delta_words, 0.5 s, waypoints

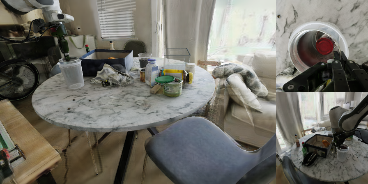R -387 139 732, 13 98 -17, -58 22 78, 7. Camera 289, -2 44 90, 100 5 0

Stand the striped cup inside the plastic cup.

R left 1 up 1 near 2 tipnear 1 open 7
